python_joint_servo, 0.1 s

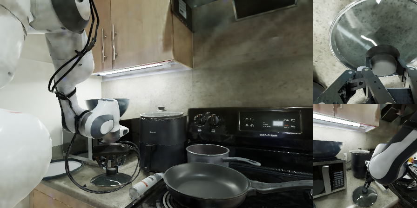R joints 31 19 -2 -130 22 167 -33, 539 282 15, 24 21 -95, -67 74 0, 41. Camera -26 -313 318, 85 52 0, 52 -85 -3
arm.servo_j([0.545, 0.331, -0.044, -2.272, 0.391, 2.912, -0.570])
arm.gripper.move(0.041)

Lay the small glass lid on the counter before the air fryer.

arm.servo_j([0.493, 0.364, 0.007, -2.257, 0.442, 2.952, -0.637])
arm.gripper.move(0.002)
